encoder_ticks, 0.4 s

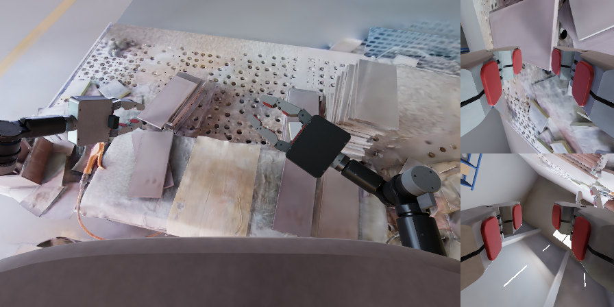R joints -99 107 -88 101 73 -54 -118, 518 -81 229, 65 76 0, -67 58 -47, 54. L joints 26 40 17 -65 23 -8 -17, 621 366 73, 65 -34 -68, -60 33 -73, 52. Torso joints 142. Base. Camera 79 -2 760, 47 1 -88, 0 -100 -1
920,3265,1050,3197,2880,1430,701,54,2343,2499,2242,1308,2313,1956,1853,52,142,0,0,2048

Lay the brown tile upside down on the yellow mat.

920,3264,1049,3197,2881,1430,701,54,2464,2617,2116,1484,2256,1916,1979,50,142,0,0,2048
